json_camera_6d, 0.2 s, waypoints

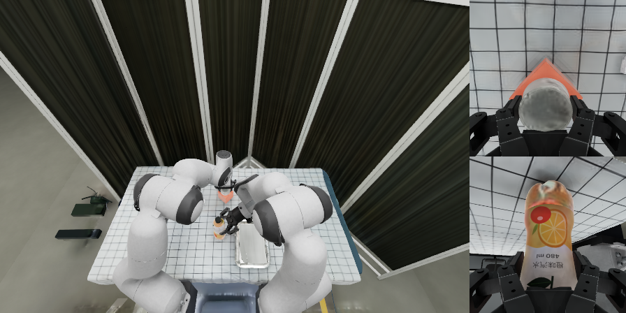R -78 379 1047, -78 60 18, 39 69 -61, 58. L -58 206 1219, -1 66 75, -100 1 -3, 57. Camera 1138, 1 -67 -75
{"right": {"position": [-0.078, 0.379, 1.047], "rotation": [0.488, 0.406, 0.773, 0.395, 0.687, -0.610], "gripper": 0.058}, "left": {"position": [-0.058, 0.206, 1.219], "rotation": [0.024, 0.749, -0.662, -1.000, 0.009, -0.026], "gripper": 0.057}}

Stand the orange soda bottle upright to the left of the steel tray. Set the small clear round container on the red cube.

{"right": {"position": [-0.077, 0.378, 1.048], "rotation": [0.492, 0.409, 0.768, 0.387, 0.688, -0.614], "gripper": 0.018}, "left": {"position": [-0.058, 0.205, 1.218], "rotation": [0.019, 0.743, -0.669, -1.000, 0.006, -0.022], "gripper": 0.017}}
